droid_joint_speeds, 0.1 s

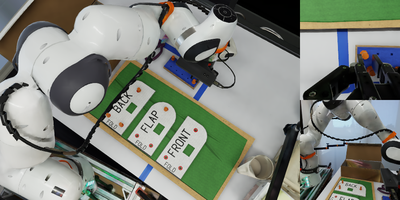R joints 2 33 -28 -108 16 126 -23, 528 -242 74, -20 4 -98, 19 98 0, 21. Camera 142 -297 1051, 22 17 -96, 45 -89 -5

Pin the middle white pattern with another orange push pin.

[-0.03, 0.07, 0.03, 0.02, 0.03, 0.05, -0.02, 0.76]
